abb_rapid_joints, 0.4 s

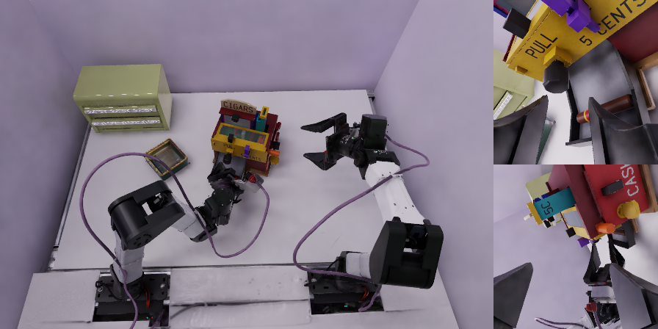R joints -8 76 55 -18 -41 72, 353 -212 224, 66 58 -48, -48 -17 -86, 87. L joints -57 112 36 68 -43 43, 340 32 96, 97 -24 -10, -23 -64 -73, 46. Camera -156 -6 958, 51 -3 -86, -4 -100 1
T_ROB_R: MoveAbsJ [-7.6,76.0,54.5,-18.3,-41.1,72.4], vmax, fine, tool0;
T_ROB_R: g_MoveTo 86.8;
T_ROB_L: MoveAbsJ [-56.8,112.2,36.4,67.9,-42.7,42.7], vmax, fine, tool0;
T_ROB_L: g_MoveTo 45.8;

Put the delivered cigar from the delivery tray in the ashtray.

T_ROB_L: MoveAbsJ [-59.0,106.7,34.0,63.1,-47.1,37.9], vmax, fine, tool0;
T_ROB_L: g_MoveTo 26.0;
